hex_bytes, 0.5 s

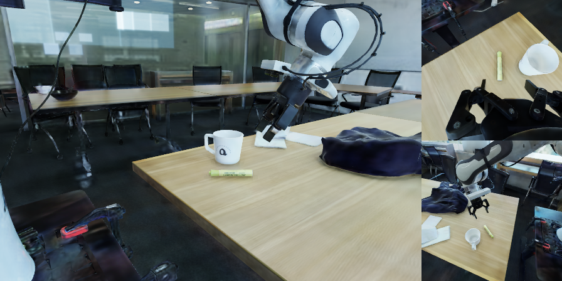R 138 194 688, -54 84 -2, -4 1 100, 90. Camera 313, 0 29 96, 100 -1 0

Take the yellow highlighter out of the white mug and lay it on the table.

done
